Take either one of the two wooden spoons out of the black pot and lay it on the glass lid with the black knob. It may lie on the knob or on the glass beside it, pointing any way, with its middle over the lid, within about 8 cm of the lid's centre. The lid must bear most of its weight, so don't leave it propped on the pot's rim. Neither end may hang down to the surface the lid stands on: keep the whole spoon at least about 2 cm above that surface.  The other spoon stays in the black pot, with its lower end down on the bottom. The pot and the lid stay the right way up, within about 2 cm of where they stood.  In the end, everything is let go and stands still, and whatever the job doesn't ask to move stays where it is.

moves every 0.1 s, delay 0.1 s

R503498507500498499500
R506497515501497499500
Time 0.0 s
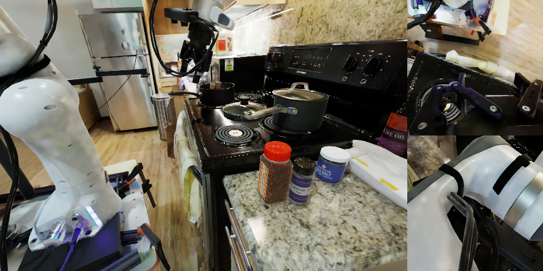C526 R485523403464593502450478584088e408439342

R512494530501492497500
R518491543502489496500
R526487560503481494500
R532486571504476492500
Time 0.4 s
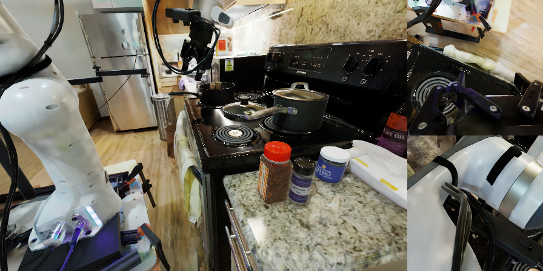C526 R487522410467594502443479580088e411439345

R537487578504470490500
R540488579504467489500
R542490578503465488500
R542492577503464488500
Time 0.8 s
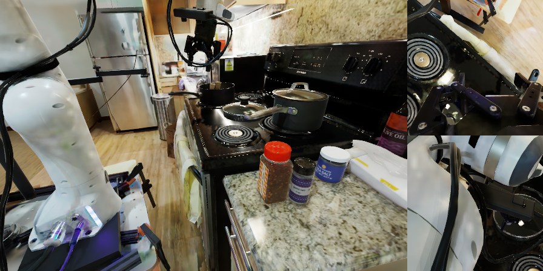C526 R495518431477597499422482560088e421440353

R543494579503464488500
R543496581504464487500
R543500583504467488500
R541503584503469489500
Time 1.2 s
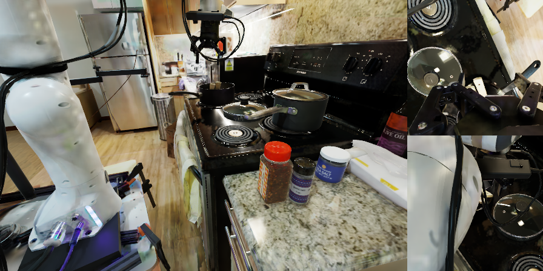C526 R505517453490599498405491528088e432444365

R536507575502476491500
R532510568502481493500
R526511552501488496500
R521509540500493497500
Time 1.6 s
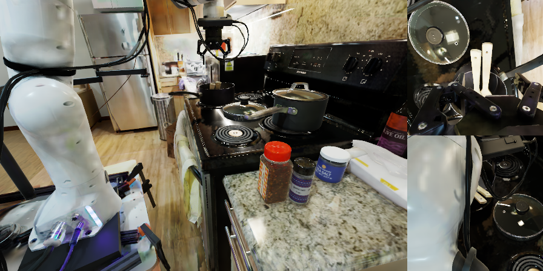C526 R512520473498600500400498505088e441451377

R516504525499496498500
R512500515499498498500
R508497507
R505495502
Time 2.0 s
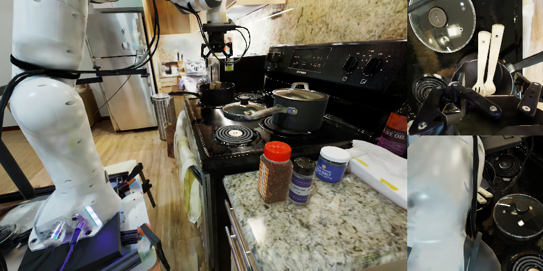C526 R516522481499600502400499502088e446456383

R504495500
R503497500
R503498501
R502500501
